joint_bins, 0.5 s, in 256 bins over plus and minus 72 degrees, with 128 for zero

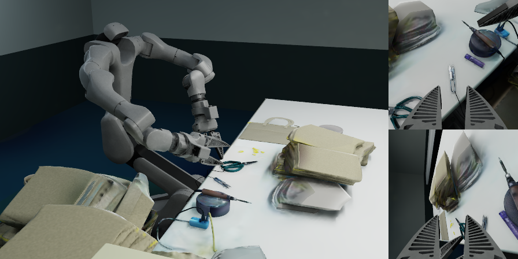R joints -5 -70 -96 -47 129 -71 38, 602 -333 184, 51 76 -40, -19 -35 -92, 59. L joints 13 10 76 -87 -122 52 63, 525 -189 96, 38 -32 -87, -65 -76 0, 59. Camera 998 -1730 808, -32 88 -34, 94 34 0

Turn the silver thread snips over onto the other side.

done
